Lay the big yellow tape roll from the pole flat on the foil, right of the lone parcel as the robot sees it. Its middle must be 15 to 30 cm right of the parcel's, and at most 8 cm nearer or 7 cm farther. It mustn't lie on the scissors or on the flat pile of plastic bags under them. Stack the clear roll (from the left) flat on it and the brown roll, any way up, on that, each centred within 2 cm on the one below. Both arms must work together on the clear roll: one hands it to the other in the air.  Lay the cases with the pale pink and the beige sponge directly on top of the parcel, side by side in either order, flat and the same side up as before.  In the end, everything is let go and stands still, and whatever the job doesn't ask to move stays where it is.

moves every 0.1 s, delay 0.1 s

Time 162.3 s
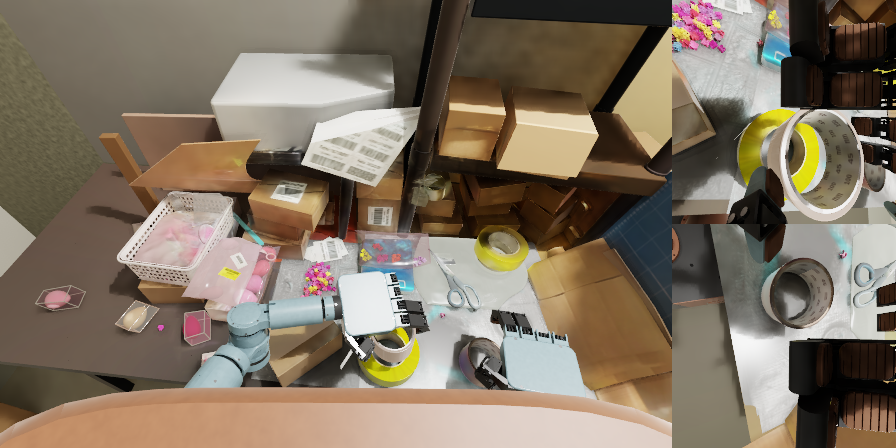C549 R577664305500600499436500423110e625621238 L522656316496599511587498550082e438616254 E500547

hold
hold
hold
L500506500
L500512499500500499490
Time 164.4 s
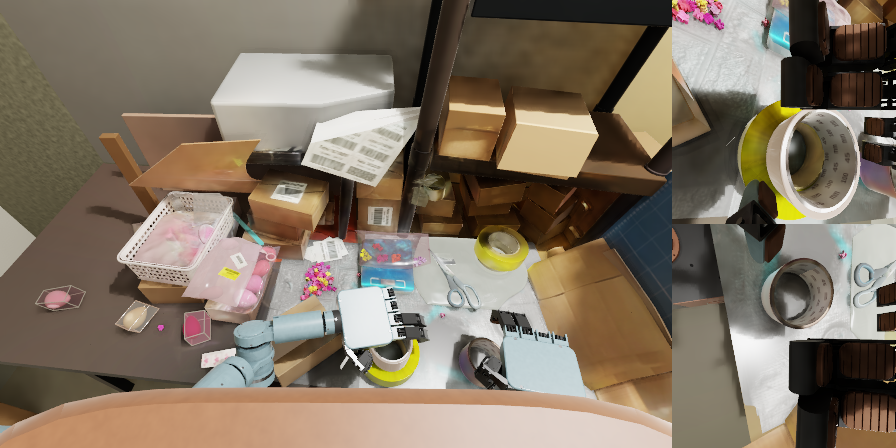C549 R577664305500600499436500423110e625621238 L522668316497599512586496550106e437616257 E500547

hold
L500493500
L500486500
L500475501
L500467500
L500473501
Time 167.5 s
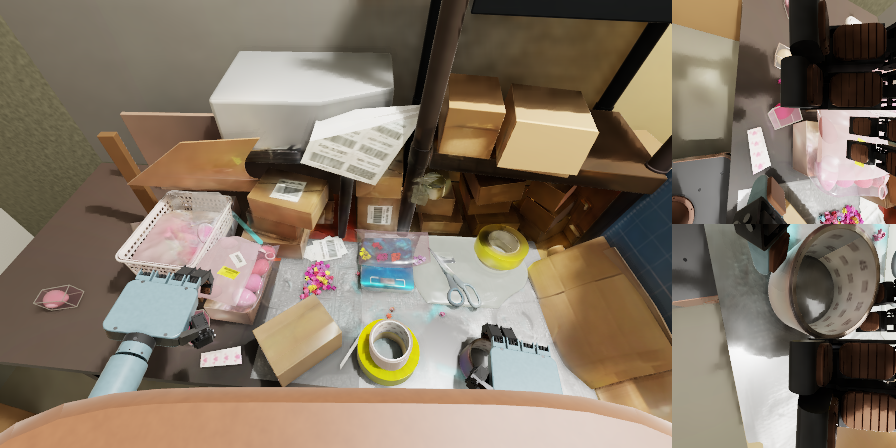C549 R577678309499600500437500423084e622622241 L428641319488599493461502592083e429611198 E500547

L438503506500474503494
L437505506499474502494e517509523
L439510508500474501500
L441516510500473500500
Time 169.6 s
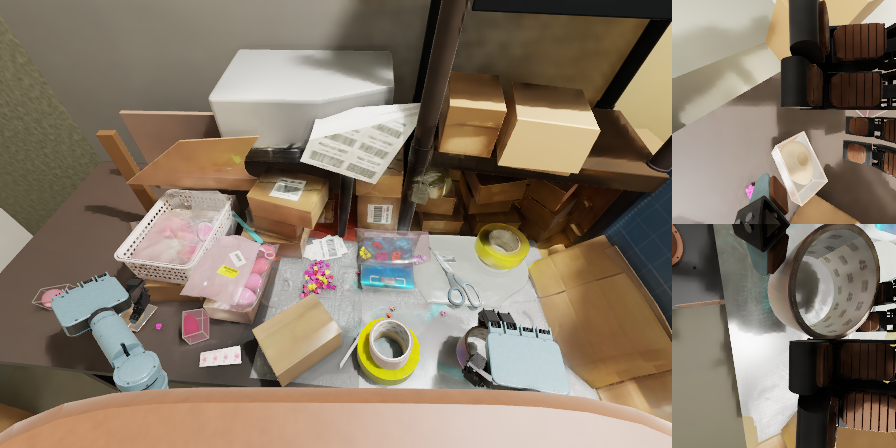C549 R569659309502600499441500419084e621622243 L375666333495598483406501534076e424626232 E500547

R452460508500483502490
R446471508501480502490
R442481508501478501490
R447494507500480500490
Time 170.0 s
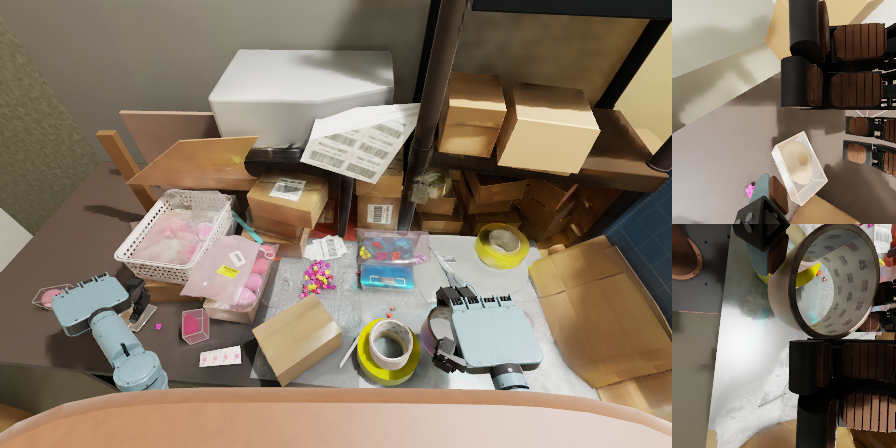C549 R547645312500600499465499406084e617622251 L375666333495598483406501534076e424626232 E500547

R453502505500482501490
R469505504501488500490
R482503503501493500490
R491502501500497500490
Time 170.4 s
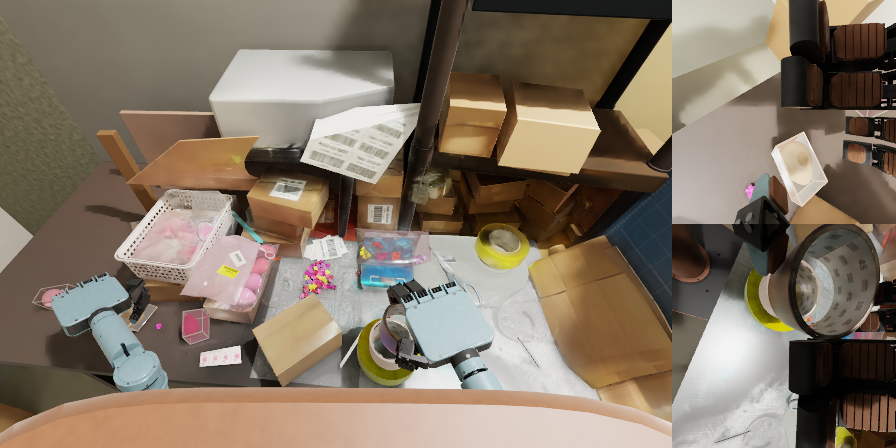C549 R530645314500600499487499401084e614621258 L375666333495598483406501534076e424626232 E500547

R498501500
hold
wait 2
R498505501
R497510502
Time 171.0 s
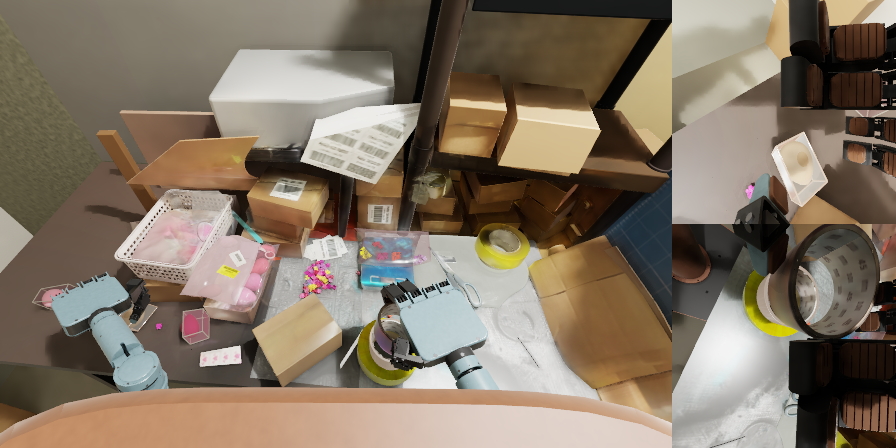C549 R529645314500600499488499401084e614621259 L375666333495598483406501534076e424626232 E500547

R498514502
R498517502499500501490
R499516501
R501514501
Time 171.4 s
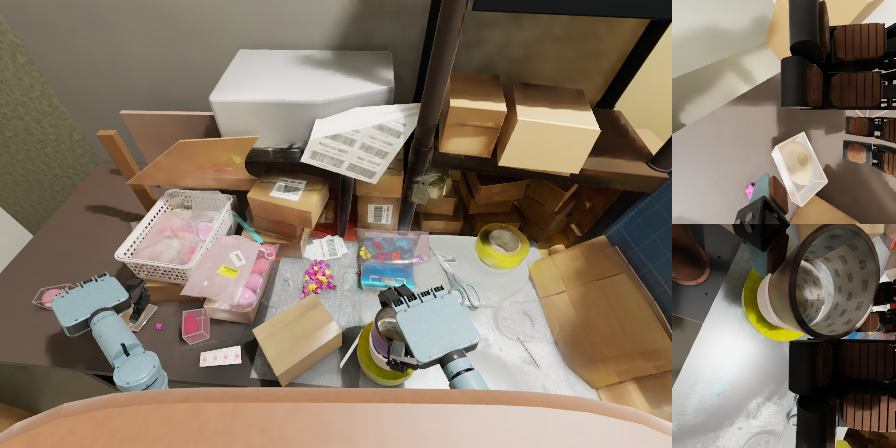C549 R528651315498600498488498401084e613621259 L375666333495598483406501534076e424626232 E500547

R501511500
R500508500
R500505500
hold
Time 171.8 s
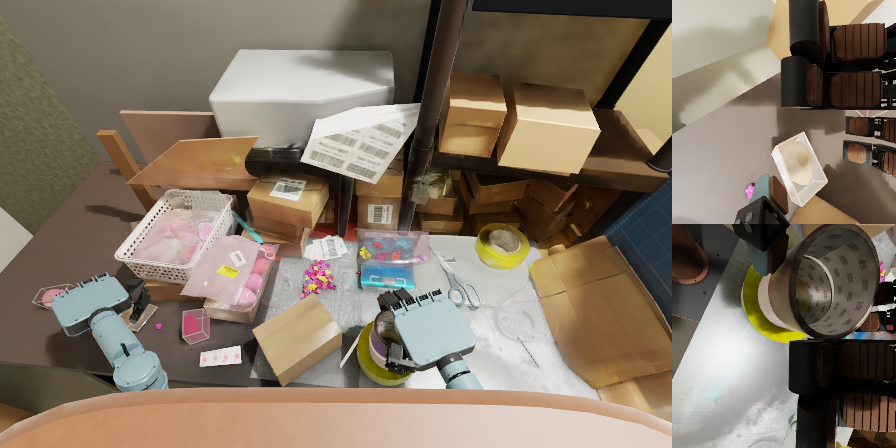C549 R528655315498600498488498401084e613621259 L375666333495598483406501534076e424626232 E500547

hold
hold
R500500500500500500537
R500500500500500500537
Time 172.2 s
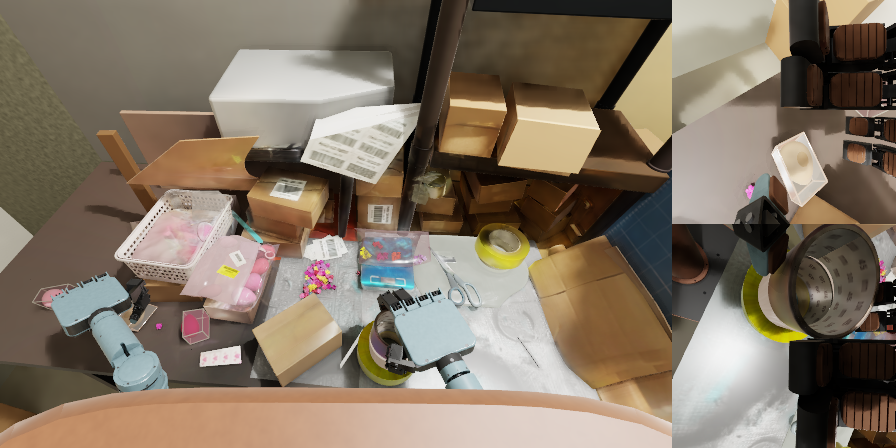C549 R528655315498600498488498401084e613621259 L375666333495598483406501534076e424626232 E500547

R500501500500500500529
hold
hold
hold
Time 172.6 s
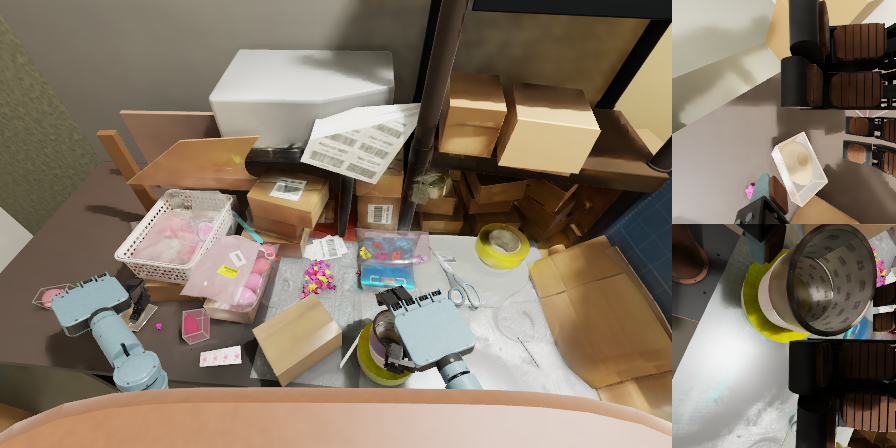C549 R528655315498600498488498401106e613621259 L375666333495598483406501534076e424626232 E500547

hold
R500493500
R500486500
R499475500
R499466500
R499472500
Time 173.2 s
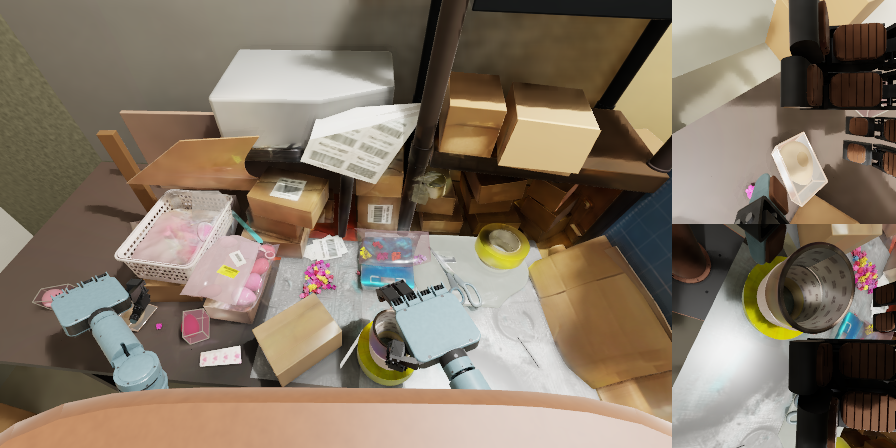C549 R528647315500600498489498401106e613621259 L375666333495598483406501534076e424626232 E500547

R499481500
R499491500
R499498500
hold
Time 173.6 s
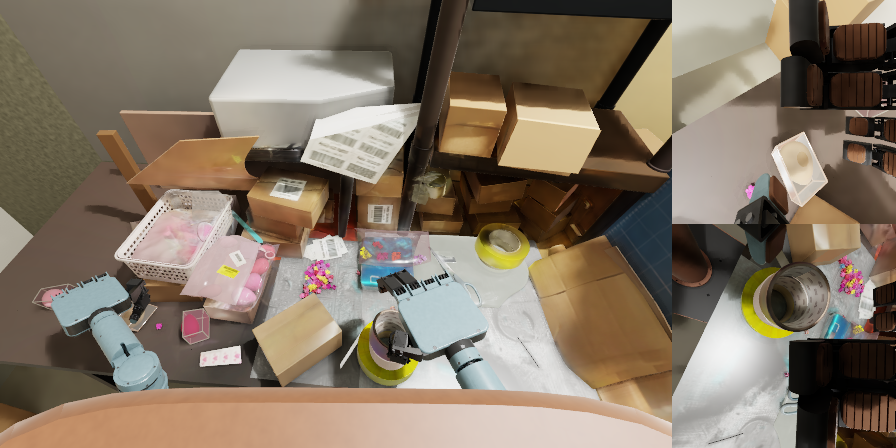C549 R527640315499600498489498401106e612621260 L375666333495598483406501534076e424626232 E500547

hold
R507499499 L499505503
R514498498 L498510505
R531495497 L498517508501501500500
R544493495 L499522511
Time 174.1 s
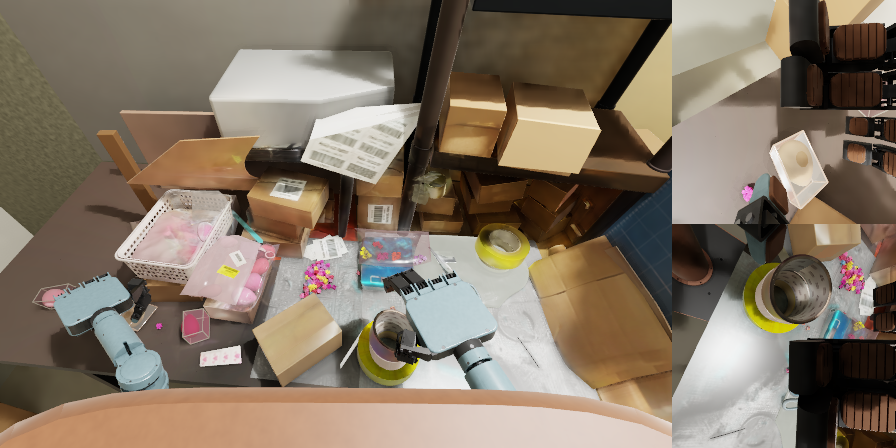C549 R532639314498600498489498401106e617620259 L374669335496599484406501534077e423626234 E500547

R549493495 L500523511
R549493495 L501521510
R537496496 L501517507
R523498497 L501513505
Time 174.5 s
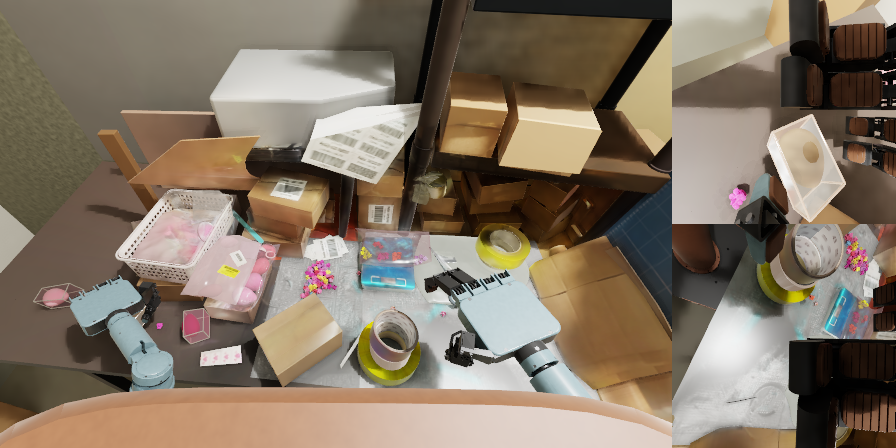C549 R551636312498600498488498401106e635613253 L374678339495599484406501534076e418627239 E500547

R510499499 L501507503
R503501500 L500502501
L500500500500500500460
L500500500500500500460
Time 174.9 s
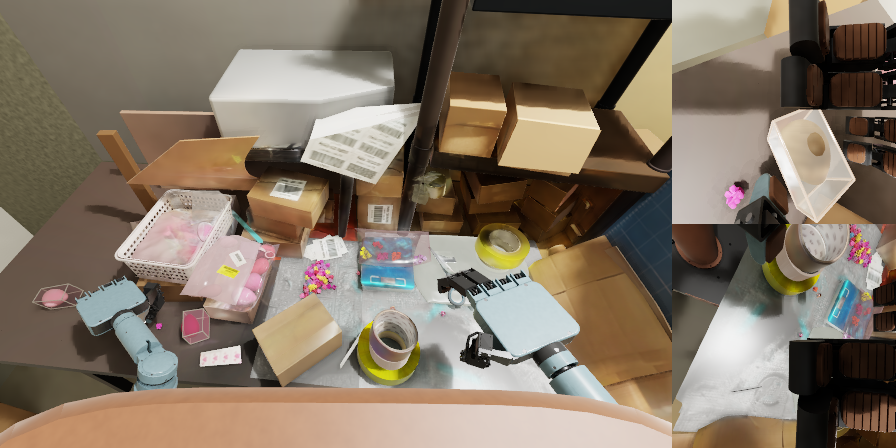C549 R555635312499600498488498401106e640610251 L374680340495599484406501534060e417628241 E500547

L500501500500500500465
L500501500500500500467
L500500500500500500472
L500500500500500500472
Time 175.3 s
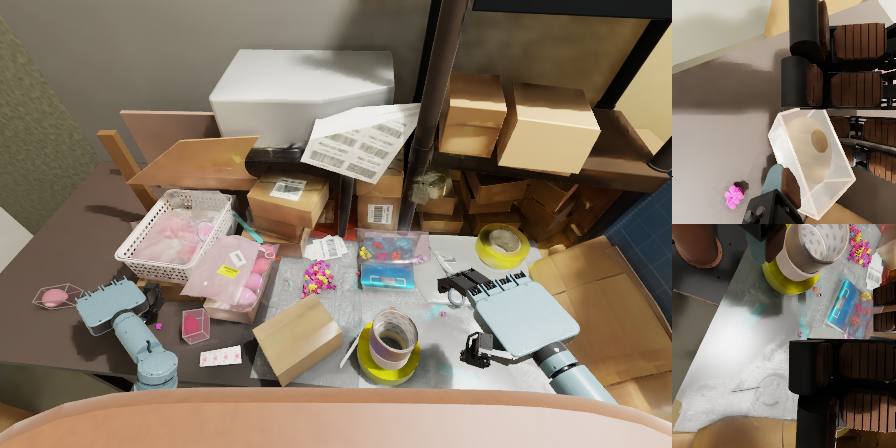C549 R555635312499600498488498401106e640610251 L374680340495599484406501534038e417628240 E500547

L500501500500500500472
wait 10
L497495495
L494490491
L490478479500502500490
L487467470500503500490
L512467466500514499490
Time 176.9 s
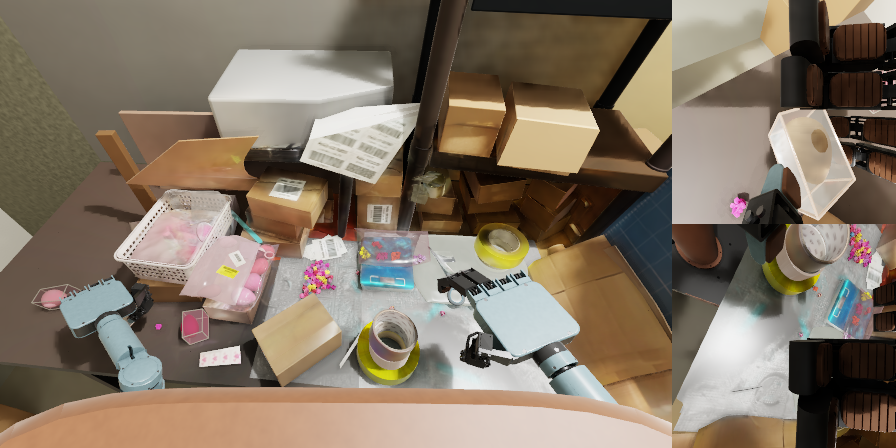C549 R555635312499600498488498401106e640610251 L371672334493599484407500537038e417627231 E500547

L538469467500525499490
L551475468500529500490
L555478470500530500490
L556480471499530501490
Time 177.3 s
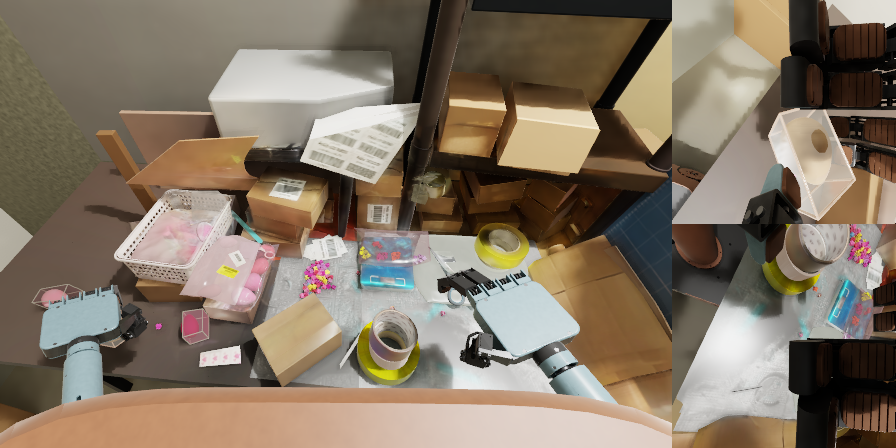C549 R555635312499600498488498401106e640610251 L386659321489599488425500566038e410622207 E500547

L557481472499530501490
L560483477500531500490
L561484481500532500490
L562487489500532501490e468497507
